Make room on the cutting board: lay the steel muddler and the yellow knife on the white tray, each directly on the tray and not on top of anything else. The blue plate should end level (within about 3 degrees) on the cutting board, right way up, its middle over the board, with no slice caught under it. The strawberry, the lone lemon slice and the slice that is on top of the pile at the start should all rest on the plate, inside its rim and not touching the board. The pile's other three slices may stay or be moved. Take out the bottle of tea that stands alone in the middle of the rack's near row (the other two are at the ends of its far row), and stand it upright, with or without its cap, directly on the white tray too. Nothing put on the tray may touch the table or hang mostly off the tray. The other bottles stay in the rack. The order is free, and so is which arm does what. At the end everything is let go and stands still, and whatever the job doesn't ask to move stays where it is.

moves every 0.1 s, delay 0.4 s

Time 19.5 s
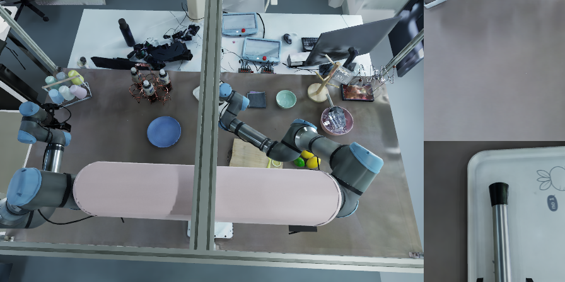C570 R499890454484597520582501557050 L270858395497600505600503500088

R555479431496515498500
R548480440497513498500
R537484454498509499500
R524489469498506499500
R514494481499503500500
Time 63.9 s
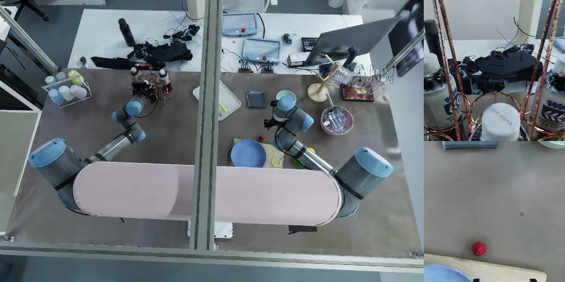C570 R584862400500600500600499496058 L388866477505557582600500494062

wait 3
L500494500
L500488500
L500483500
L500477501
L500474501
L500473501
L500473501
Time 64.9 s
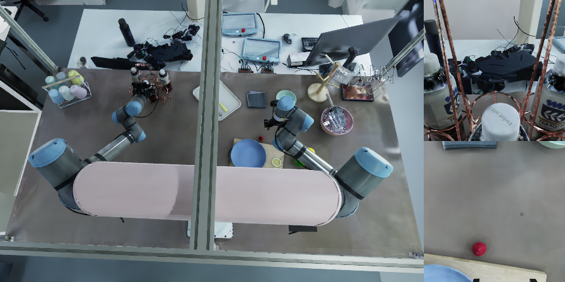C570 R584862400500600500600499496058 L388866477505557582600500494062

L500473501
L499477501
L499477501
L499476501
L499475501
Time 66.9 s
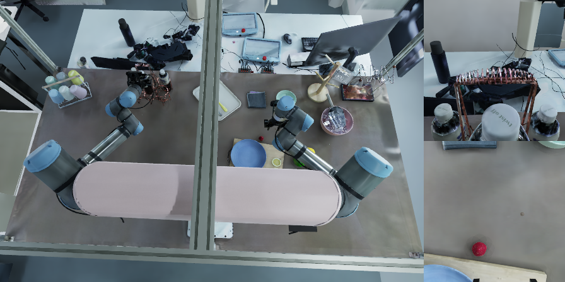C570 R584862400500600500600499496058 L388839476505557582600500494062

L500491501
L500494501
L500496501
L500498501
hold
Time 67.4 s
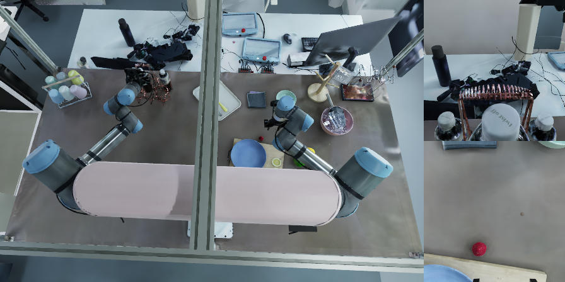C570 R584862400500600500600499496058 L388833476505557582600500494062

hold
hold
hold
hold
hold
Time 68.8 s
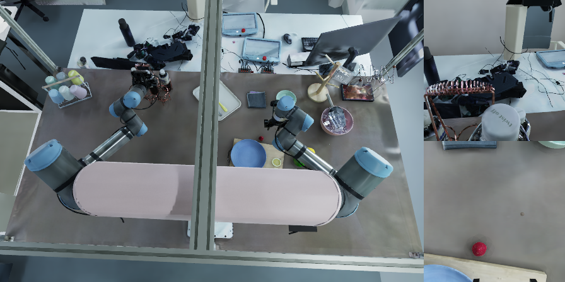C570 R584862400500600500600499496058 L404832469510557581599500488062

L521498486
L511498492
L506499496
L503499497
L502499498
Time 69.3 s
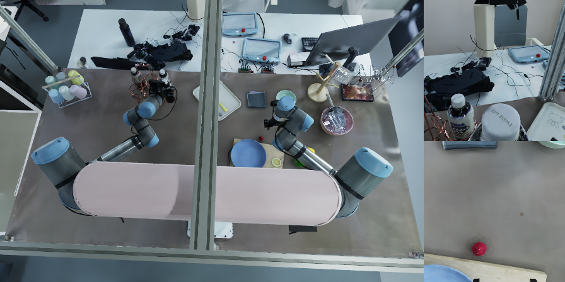C570 R584862400500600500600499496058 L426832455517557580598500479062

hold
hold
hold
hold
hold
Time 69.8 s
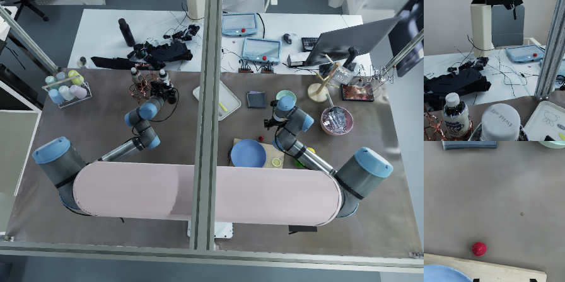C570 R584862400500600500600499496058 L429831454518557580598500478062

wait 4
L511505506500501500490
L543515517500503500490
L588526529500506500490
L636535536500509500490
L620529529500508500490
L640527526500509500490
L604517516500506500490
L611514512500507500490
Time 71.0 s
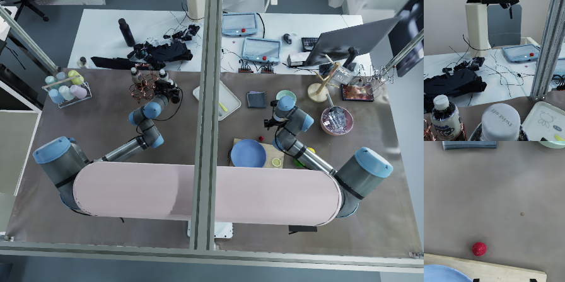C570 R584862400500600500600499496058 L437835457520557580597500476062

L595509507500505500490
L572506504500504500490
L548503501
L527502500
L514501499
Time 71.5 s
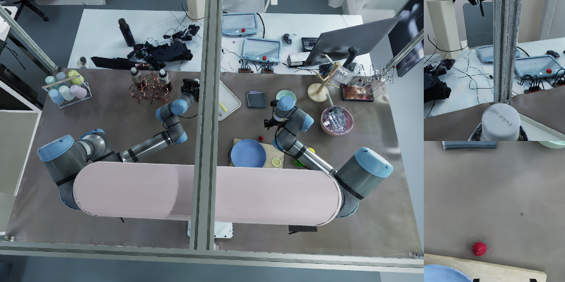C570 R584862400500600500600499496058 L474842463526557578595500468062

L508500499
L505500499
L504499499
L502499499
hold
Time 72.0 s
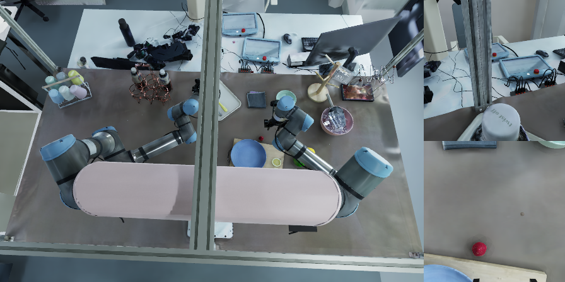C570 R584862400500600500600499496058 L488844464528557577594501466062

hold
hold
hold
L504502502
L516509506500501500490
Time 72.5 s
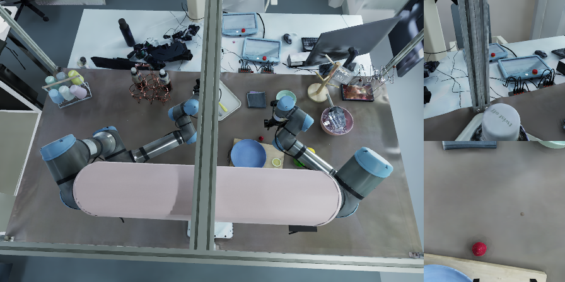C570 R584862400500600500600499496058 L489843463528557577594500465062

L533518511500502500490
L552527516500503500490
L568533518500504500490
L576535517500505500490
L577534514500505500490
L570529510500505500490
L555521506500504500490
L537514503
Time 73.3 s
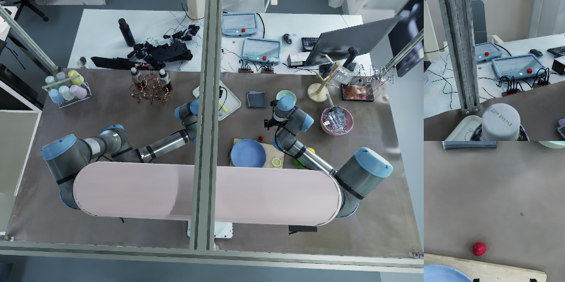C570 R584862400500600500600499496058 L500849466530557576593501463062

L522508502
L512504501
L506502501
L503501500
hold
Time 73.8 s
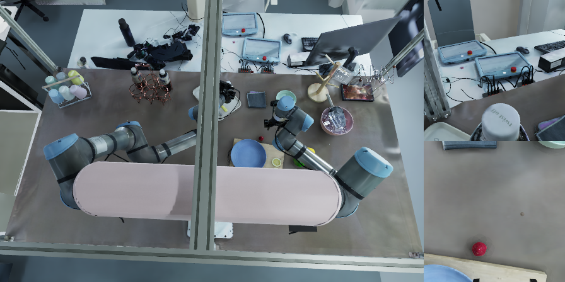C570 R584862400500600500600499496058 L519857468533557575591501459062

hold
hold
hold
hold
L499506500
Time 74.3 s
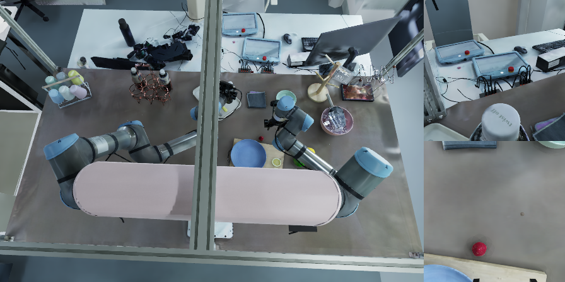C570 R584862400500600500600499496058 L521858468534557575591501459062

L499512500
L499517500
L500520500
L500519500
L500516500
L500513500
L500510500
L500509500
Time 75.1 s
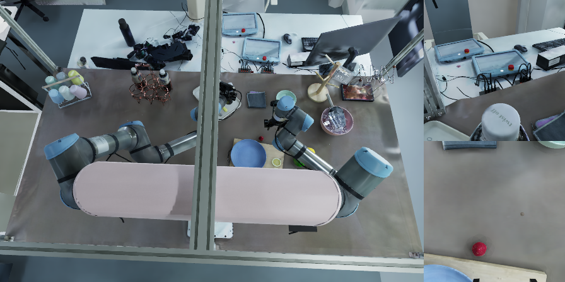C570 R584862400500600500600499496058 L521861468534557575591501459062

L500508500
L500506500500500499526
L500504500500500499526
L500502500500500500526
L500501500500500500526
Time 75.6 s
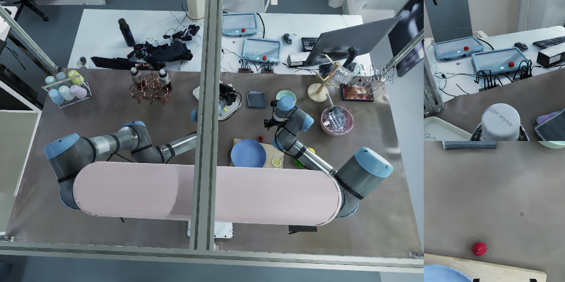C570 R584862400500600500600499496058 L521865468534557575591501459062

L500501500499500500521
L499502500499500500505
L499502500
hold
hold
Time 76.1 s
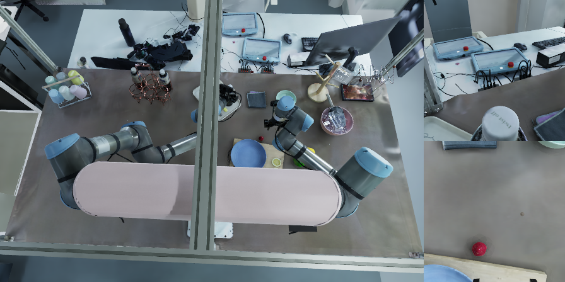C570 R584862400500600500600499496058 L521866468534557575591500459085

hold
hold
L499499501
hold
L497496496
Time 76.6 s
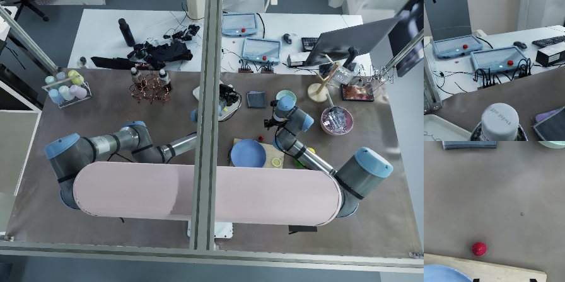C570 R584862400500600500600499496058 L521867468534558574591500458088

L496492492
L494489487
L493488484
L493487482
L493487480
L493488479
L493487479
L495490482
L495490482
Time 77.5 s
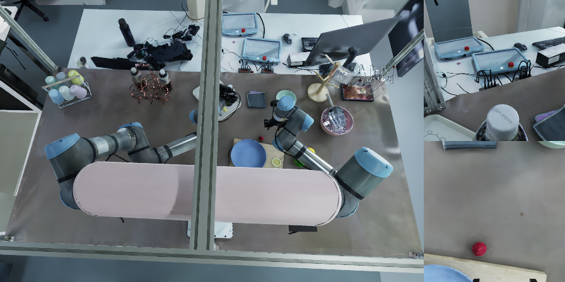C570 R584862400500600500600499496058 L519863466534557575591500459088

L495490481
L494489480
L494488480
L493487479
L493487479
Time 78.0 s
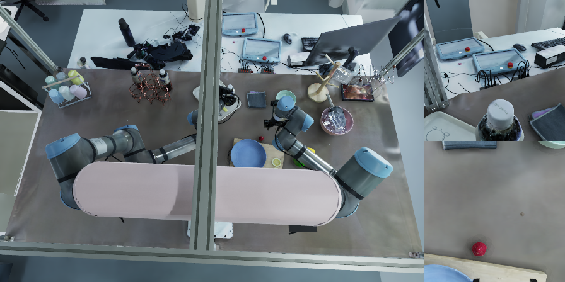C570 R584862400500600500600499496058 L517859461534557575591500459088

L493487479
L495490482
L496493487
L498497491
L499499494
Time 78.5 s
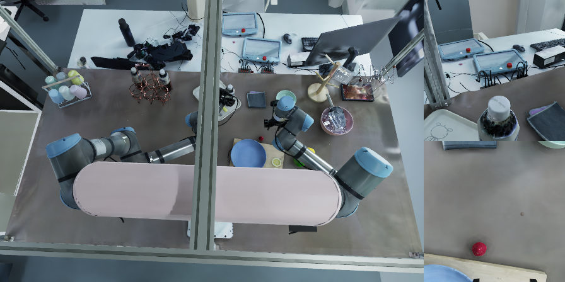C570 R584862400500600500600499496058 L515854456534557575591500459088

L500501496
L501501496
L501502497
L501502498
hold
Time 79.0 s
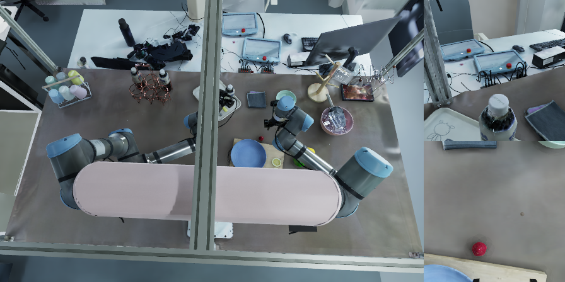C570 R584862400500600500600499496058 L513852452534557575591500459088

hold
hold
hold
hold
R502508490500501500500
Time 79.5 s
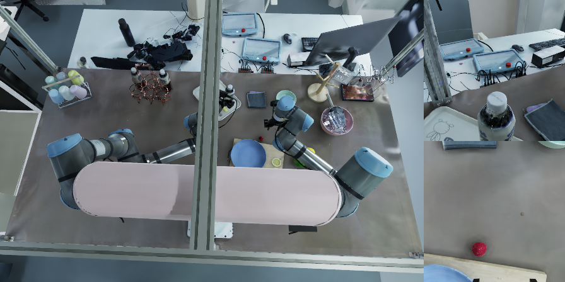C570 R584862400501600500600499496058 L513852452534557574591500458088

R508529466500504500500
R515553431500507499500
R524569397500510499500
R521558410500509499500
R525554398501510500500
R526542401501510501500
R523531413501509502500
R517519437500507502500
R510510460500505501500
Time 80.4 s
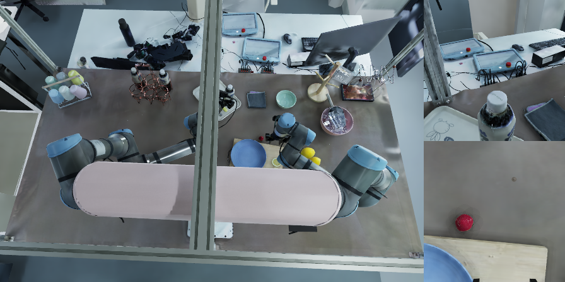C570 R588876380501600499599498489058 L513853452534558574591500459088

R505504479
R502502489
R501501495
R500500497
hold
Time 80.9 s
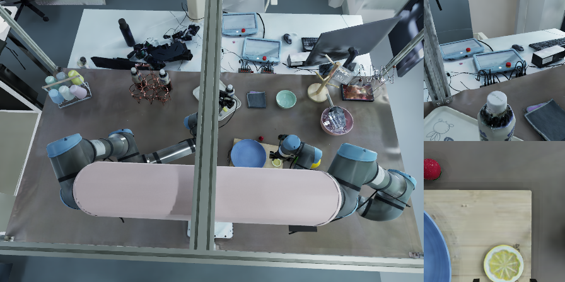C570 R593885358500600500598500480058 L513852452534558574591500459088

hold
hold
hold
hold
R500506503500499500510
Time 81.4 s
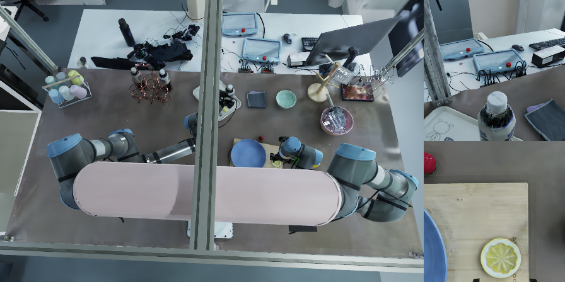C570 R594886356500600500598500479058 L513852452534558574591500459088

R501511506500499500510
R501517508500500500510
R501520509500500500510
R502522510
R502523510
R501518508
R501519506
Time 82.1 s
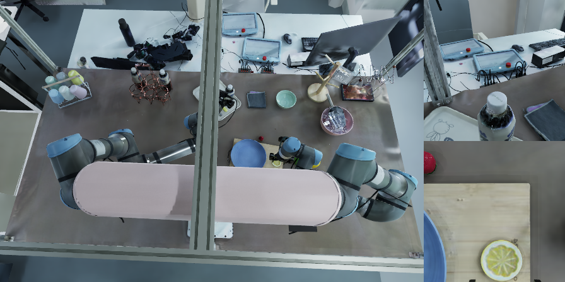C570 R593888356500600500598500480067 L513852452534557574591500459088

R501519504
R500519502
R500517501
R500514501
R500511501
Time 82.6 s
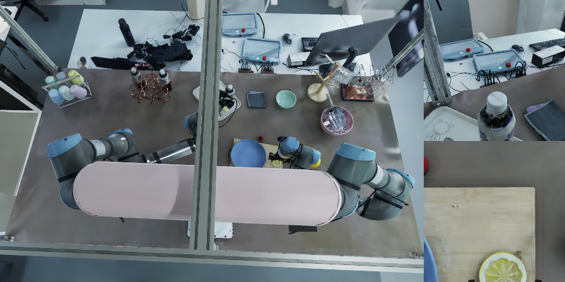C570 R594894359500600500598500480067 L513852452534557574591500459088

R500509500
R500507500
R500505500
R500503500
R500502500
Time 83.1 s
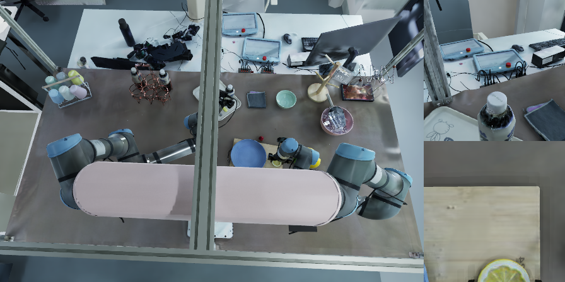C570 R594898359500600500598500480067 L513852452534557574591500459088

R500502500500500500460
R500501500500500500460
R500501500500500500460
hold
R500500500500500500460
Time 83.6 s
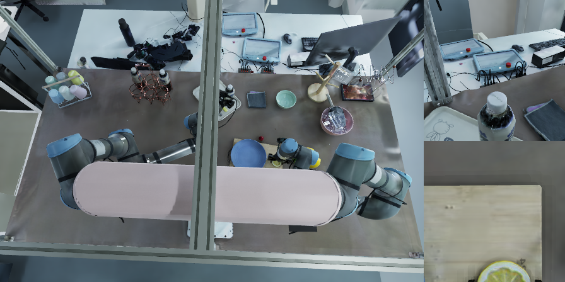C570 R594899359500600500598500480067 L513852452534557574591500459088

R500500500500500500460
R501500500500500500460
hold
hold
hold
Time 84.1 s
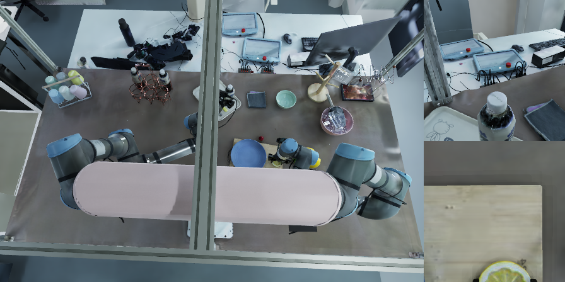C570 R594900359500600500598500480058 L513852452534557574591500459088

hold
R501494500
R501488500
R501482500
R501477500
R501475500
R501474500
R501474500
R501474500
R501478500
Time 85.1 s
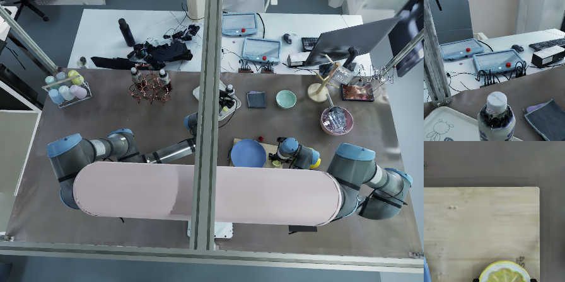C570 R594896359500600500598500480058 L513852452534557574591500459088

R501478500
R501477500
R501481500
R501486500
R501491500
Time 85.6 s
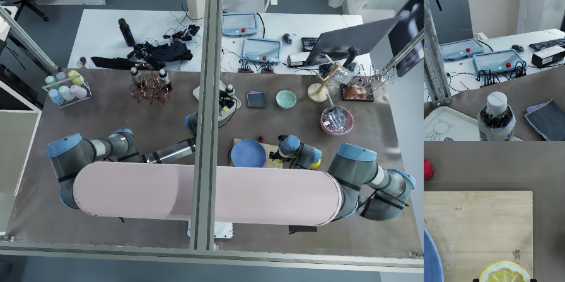C570 R594889359500600500598500480058 L513852452534557574591500459088

R501495500
R501497500
R500498500
hold
hold
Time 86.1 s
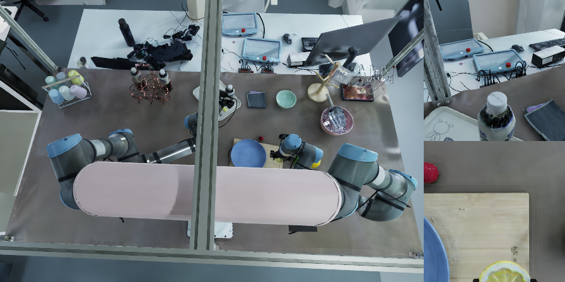C570 R594885359500600500598500480058 L513852452534557574591500459087

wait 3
R491502504500499500490
R465504513500496500490
R430504526500493500490
R395501535500489500490
R370494540500487500490
R393492531500489500490
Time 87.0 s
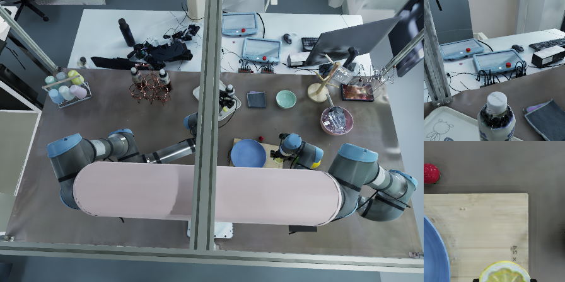C570 R593884360500600500598500480058 L513852452534557574591500459087

R396486527500490500490
R417485519500492500490
R441488512500494500490
R462492507500496500490
R479496503
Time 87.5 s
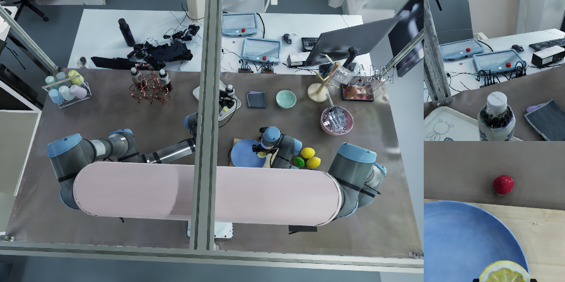C570 R566884370500600500599500490058 L513852452534557574591500459087

R490498501
R495500501
hold
hold
hold
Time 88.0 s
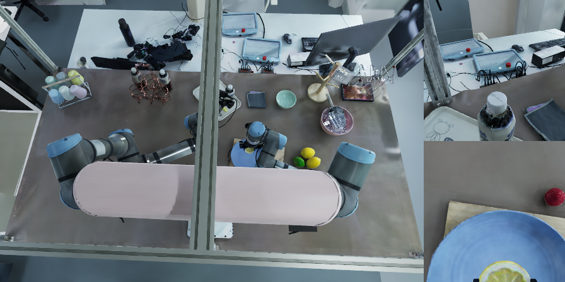C570 R549880375500600500600500496058 L513852452534557574591500459087

hold
hold
hold
hold
hold
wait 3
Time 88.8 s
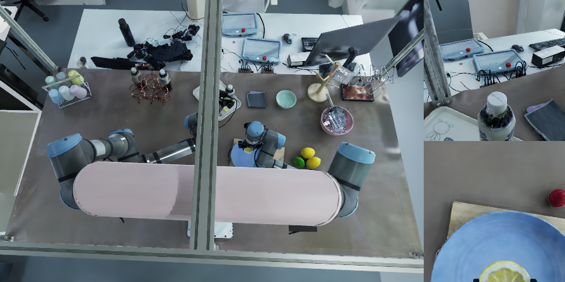C570 R548880375500600500600500496058 L513852452534557574591500459087

hold
R500505500
R500511501
R500517502
R501522502
R501524503
R501525503
R501526503
R502526503
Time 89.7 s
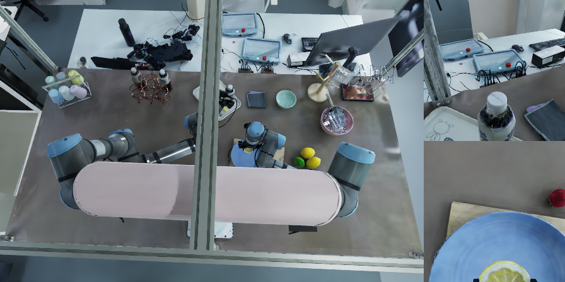C570 R548882375499600500600501496058 L513852452534557574591500459087

R502522502
R502521502
R501520502
R501519501
R501519501
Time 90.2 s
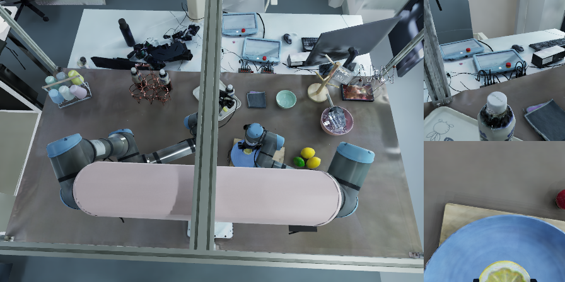C570 R548889376499600500600501496058 L513852452534557574591500459087

R500517500
R500514500
R500510500500500499514
R500507500500500499510
R500504500500500499510
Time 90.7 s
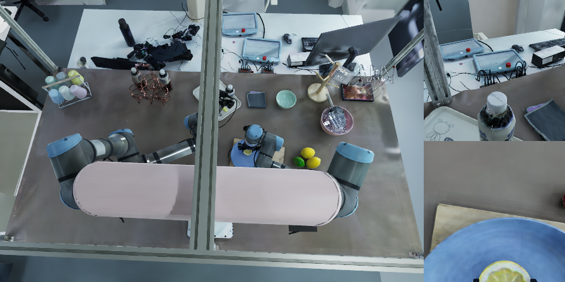C570 R549895377500600500600500496058 L513852452534557574591500459087

R500503500500500500510
R500502499500500500508
hold
hold
hold
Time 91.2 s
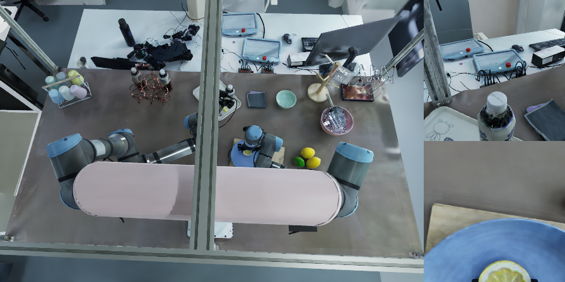C570 R549897377500600500600500496064 L513852452534557574591500459087

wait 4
R500493501
R500487501
R500481501
R500477501
R500475501
R500474501
R500476501
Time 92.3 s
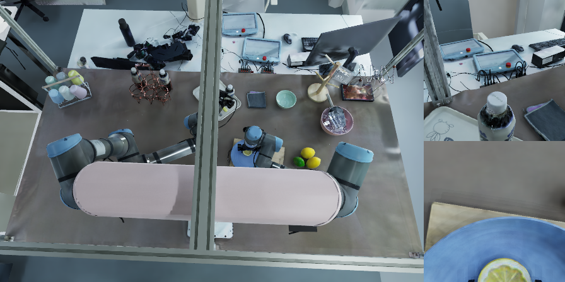C570 R549897376500600500600500496067 L513852452534557574591500459087

R499482501
R499487501
R499492501
R499495501
R499496501
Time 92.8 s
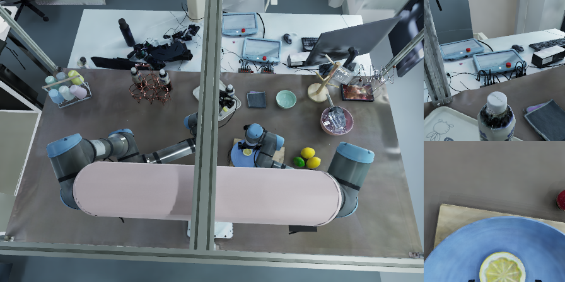C570 R549890376500600500600500496067 L513852452534557574591500459087

R499497501
R499498501
hold
hold
hold
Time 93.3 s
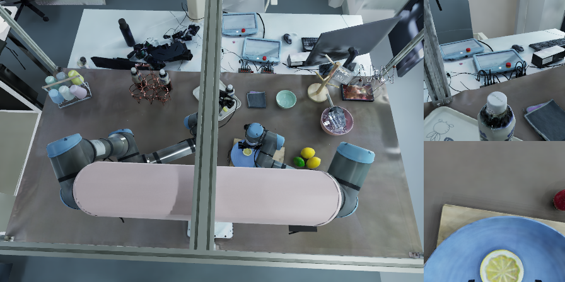C570 R549888376500600500600500496067 L513852452534557574591500459087

R506501495
R521502482500502500500
R544502463500504500500
R566499442500506500500
R585491425500508500500
R596479415500510500500
R576480432500508500500
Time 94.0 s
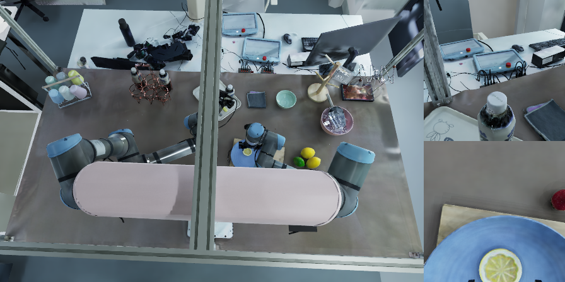C570 R550888375500600500600500496067 L513852452534557574591500459087

R574469433500508500500
R566462438500508500500
R559458443500508500500
R547462454500506500500
R531472469500504500500
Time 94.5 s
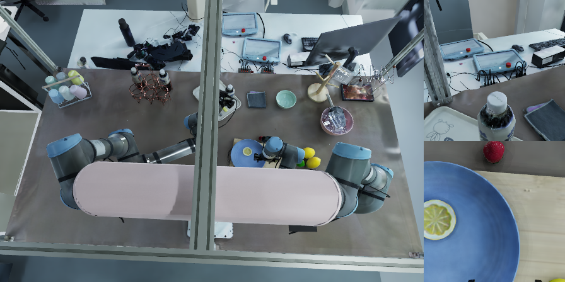C570 R573885354500600500599500488067 L513852452534557574591500459087

R519483482
R510491490
R505496495
R503499497
R501500498
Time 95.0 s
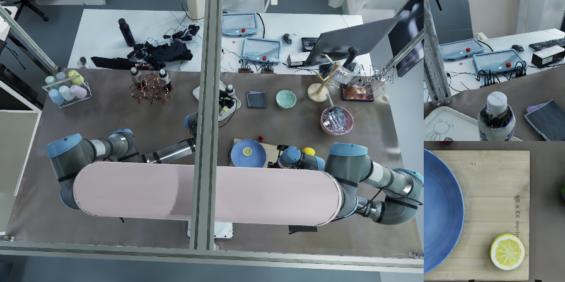C570 R588874339500600500598500481067 L513852452534557574591500459087

hold
hold
hold
hold
hold
